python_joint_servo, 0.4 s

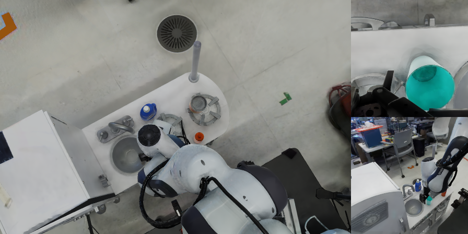R joints 5 80 6 -86 -17 160 23, 539 121 51, -11 0 -99, 1 100 0, 88. Camera 434 110 1351, 16 -8 -98, -45 -89 0
arm.servo_j([0.082, 1.395, 0.099, -1.510, -0.290, 2.792, 0.396])
arm.gripper.move(0.088)

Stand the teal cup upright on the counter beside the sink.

arm.servo_j([0.078, 1.361, 0.100, -1.549, -0.289, 2.789, 0.395])
